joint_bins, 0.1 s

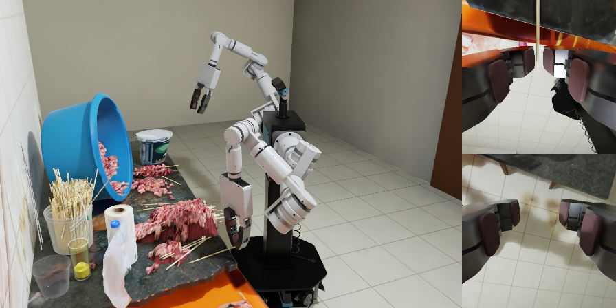R joints 63 47 141 66 -57 96 -17, 445 -468 1036, 35 5 -94, 49 -86 13, 73. L joints -27 12 -15 -106 -115 128 -70, 276 638 774, -5 -3 -100, 48 -88 0, 24. Torso joints 20. Base. Head 0 30. Camera 389 1984 1640, -6 -94 -34, -100 6 0

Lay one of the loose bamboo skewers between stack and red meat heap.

128 128 128 128 128 128 128 176 129 127 128 127 129 127 129 61 128 128 128 128 128 128
